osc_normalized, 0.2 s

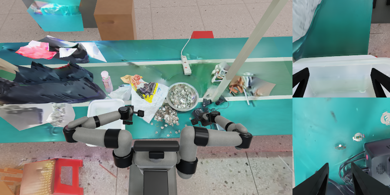R 312 -387 62, 0 -2 -100, 96 27 -1, 32. L 305 170 193, 1 -1 -100, -100 4 -1, 89. Camera -159 29 1352, 48 2 -88, 0 -100 -2

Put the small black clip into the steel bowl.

[-0.001, 0.006, -0.095, 0.001, 0.004, 0.007, 0.27, 0.000, 0.000, 0.000, 0.000, 0.000, 0.000, -0.98]
